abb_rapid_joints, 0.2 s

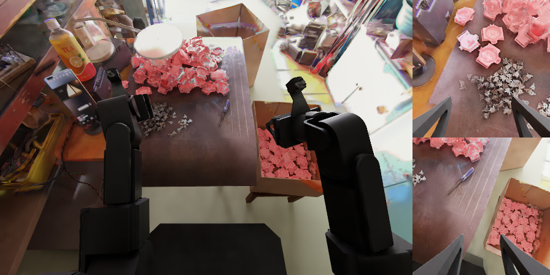R joints -1 10 7 -122 -16 6 79, 489 -159 526, 63 23 -75, 34 -94 0, 45. L joints 10 2 2 103 -9 15 -74, 566 248 483, 61 20 -77, 32 -95 1, 75. Torso joints 119. Base. Camera 218 25 921, 50 0 -86, 0 -100 0
T_ROB_R: MoveAbsJ [-1.1,10.3,6.7,-121.7,-15.8,5.8,79.4], vmax, fine, tool0;
T_ROB_R: g_MoveTo 44.9;
T_ROB_L: MoveAbsJ [9.8,2.3,2.2,103.3,-8.6,15.0,-73.8], vmax, fine, tool0;
T_ROB_L: g_MoveTo 75.5;
Set_torso [119.2];
Set_base [0.0,0.0,0.0];

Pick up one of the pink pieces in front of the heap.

T_ROB_R: g_MoveTo 45.3;
T_ROB_L: MoveAbsJ [18.1,3.1,2.4,90.3,-10.4,22.9,-73.9], vmax, fine, tool0;
T_ROB_L: g_MoveTo 76.0;
Set_base [-0.1,-0.3,0.0];
